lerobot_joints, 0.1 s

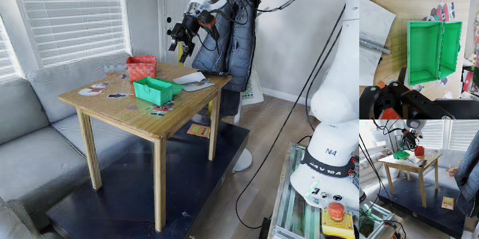R joints -33 11 13 -99 38 95 -24, 584 -45 132, 4 67 -74, 5 74 68, 87. Camera 137 678 361, 44 -73 -52, -86 -51 1
{"j1.pos": -32.5, "j2.pos": 10.9, "j3.pos": 12.6, "j4.pos": -99.3, "j5.pos": 37.9, "j6.pos": 95.3, "j7.pos": -24.1, "grip.pos": 100}

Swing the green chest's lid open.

{"done": true}
